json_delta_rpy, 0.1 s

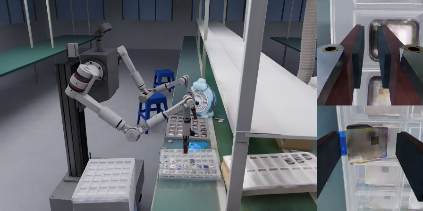R 562 -268 42, 0 1 -100, 6 -100 -1, 47. L 630 302 22, 25 0 -97, 1 -100 0, 11. Camera 559 -1774 866, -10 93 -34, 99 10 0

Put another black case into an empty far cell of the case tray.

{"right": {"position": {"x": 0.0, "y": 0.5, "z": 0.4}, "grip": 0.61}, "left": {"grip": 0.13}}
